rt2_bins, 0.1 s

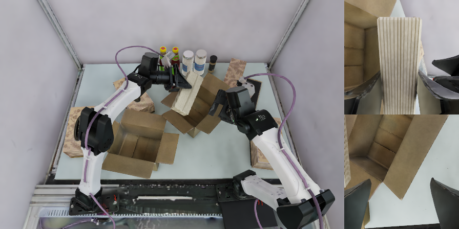R 266 -241 241, 73 -3 -68, -31 -90 -29, 84. L 412 -116 233, 14 -93 -34, -38 -37 85, 42. Camera -139 -14 951, 50 -3 -86, -8 -100 -1

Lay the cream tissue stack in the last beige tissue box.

0 131 138 130 130 125 128 0 128 128 128 128 128 128 158
